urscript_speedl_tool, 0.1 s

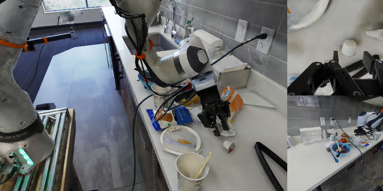R 254 496 503, 31 82 -48, 83 1 56, 47. Camera 560, -3 55 84, 100 5 0

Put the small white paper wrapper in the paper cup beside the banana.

speedl(in_tool([0.002, -0.002, 0.071, 0.00, 0.00, 0.00]), a=5)
rq_move(121)
